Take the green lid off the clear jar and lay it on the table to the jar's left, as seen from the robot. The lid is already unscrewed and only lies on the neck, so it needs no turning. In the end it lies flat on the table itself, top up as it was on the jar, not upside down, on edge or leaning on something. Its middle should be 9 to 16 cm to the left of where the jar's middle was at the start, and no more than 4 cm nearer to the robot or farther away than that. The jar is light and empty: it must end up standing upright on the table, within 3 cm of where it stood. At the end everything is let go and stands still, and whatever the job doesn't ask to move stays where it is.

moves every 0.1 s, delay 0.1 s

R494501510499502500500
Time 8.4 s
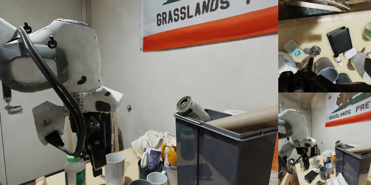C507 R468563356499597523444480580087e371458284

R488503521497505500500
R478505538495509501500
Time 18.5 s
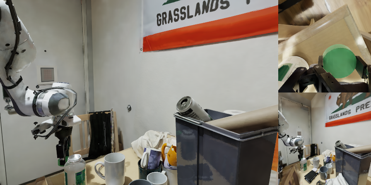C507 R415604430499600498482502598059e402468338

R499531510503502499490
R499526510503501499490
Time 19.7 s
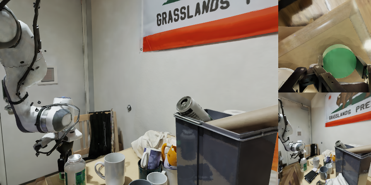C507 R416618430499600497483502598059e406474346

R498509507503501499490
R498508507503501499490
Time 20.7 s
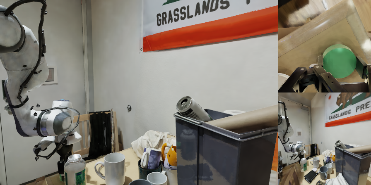C507 R415620432500600500484500599059e406475347

R501499500500500500529
R500499499500500500529
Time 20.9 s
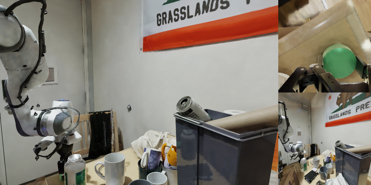C507 R415620433500600500484500599059e406475347

R500499499500500500529
R500499499500500500522
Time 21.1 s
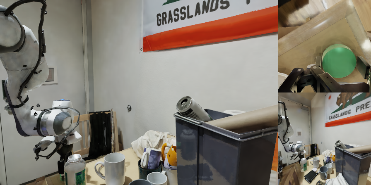C507 R415620433500600500484500599074e406475347

R500488499500500500514
R500477499500500500505
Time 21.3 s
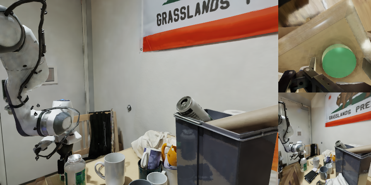C507 R415620433500600500484500599087e406475347

R500459498
R499445496
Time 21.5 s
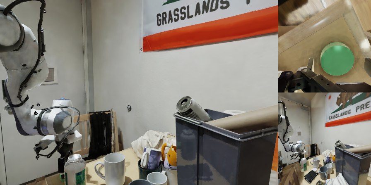C507 R416617434501600502484498599087e405474346

R497435493
R496430491497499501500
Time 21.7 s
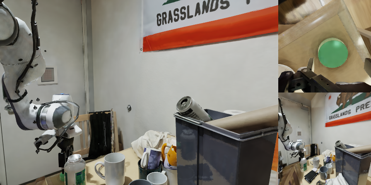C507 R416609435501600502485498599087e403470342

R497436489497498501500
R496444488497498502500
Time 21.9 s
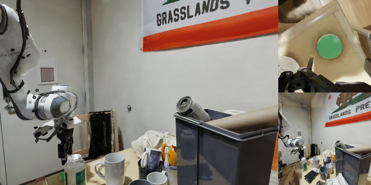C507 R416599435502600502485498599087e400467338

R496464488498498503500
R496481489498498503500
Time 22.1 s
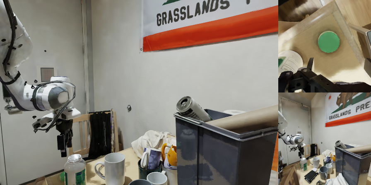C507 R416592435502600502485498599087e398465334

R496493489497498503500
R496499489497498503500
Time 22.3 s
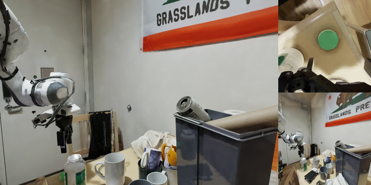C507 R416590435503600502485498599087e397464333

R496500490497499503500
R496500490498499503500
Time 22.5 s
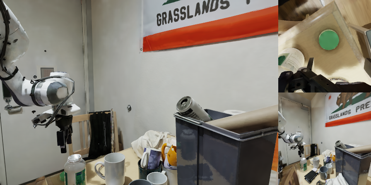C507 R416590434502600501485499599087e397464333

R497499492498499503500
R497499494
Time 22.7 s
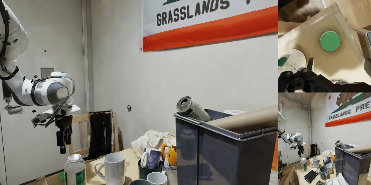C507 R416590433500600500484500599087e397464332

R498498496
R499498498
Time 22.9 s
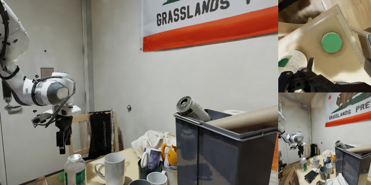C507 R415590433499600500484500599087e397464332

R499498499
R500498499
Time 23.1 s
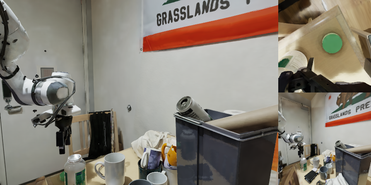C507 R415590433499600500484500599087e397464332

hold
hold
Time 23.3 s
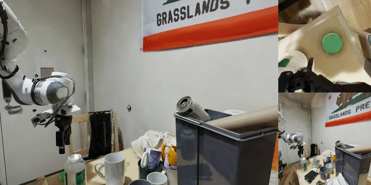C507 R415590432499600500484500599087e397463332

hold
hold
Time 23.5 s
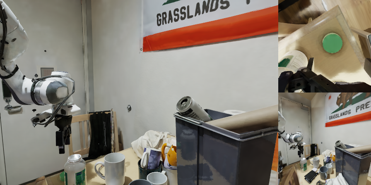C507 R415590432500600500484500599087e397463332

hold
hold
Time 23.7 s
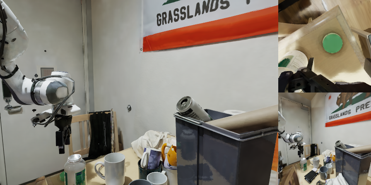C507 R415590432500600500484500599087e397463332

hold
hold
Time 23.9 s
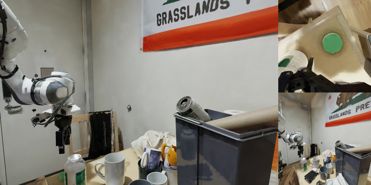C507 R415590432500600500484500599087e397463332

hold
hold
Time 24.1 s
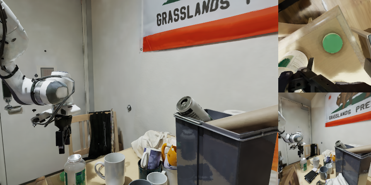C507 R415590432500600500484500599087e397463332

hold
hold
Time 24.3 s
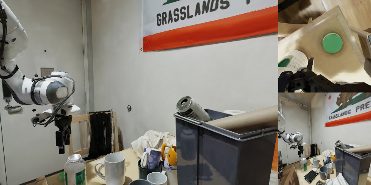C507 R415590432500600500484500599087e397463332

hold
hold
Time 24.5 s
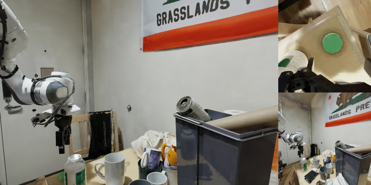C507 R415590432500600500484500599087e397463332

done
